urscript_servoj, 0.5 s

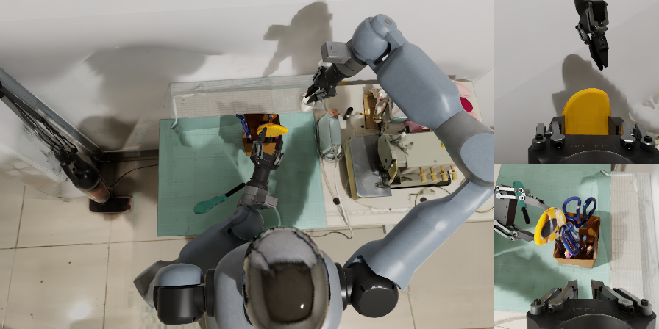R joints -113 -51 85 77 55 -20 -76, 530 -148 299, -2 37 -93, 100 7 0, 18. L joints 57 -66 22 -128 19 36 -25, 455 -40 247, 94 -32 7, -22 -79 -58, 58. Camera 37 49 1267, 29 0 -96, -5 -100 -1
servoj([-1.9685, -0.8897, 1.4778, 1.3353, 0.9533, -0.3506, -1.3318]) # right
rq_move(209) # right
servoj([1.0009, -1.1581, 0.3827, -2.2417, 0.3311, 0.6201, -0.4390]) # left
rq_move(112) # left

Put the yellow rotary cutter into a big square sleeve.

rq_move(208) # right
servoj([0.9912, -1.1487, 0.4048, -2.2251, 0.3092, 0.6148, -0.4807]) # left
rq_move(213) # left
